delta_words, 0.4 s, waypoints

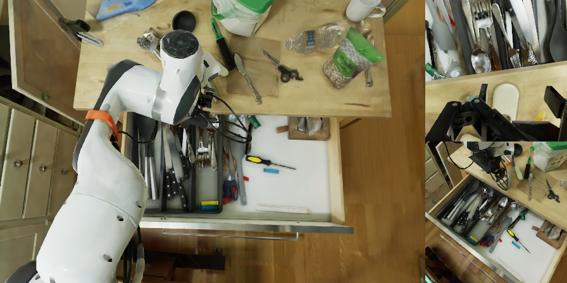R -74 831 278, -3 100 -1, -98 -3 21, 77. Camera 1127, 0 98 19, 100 0 0

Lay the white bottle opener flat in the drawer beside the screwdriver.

R right 12 down 32 away 52 tipaway 1 cw 2 tipright 2 close 12
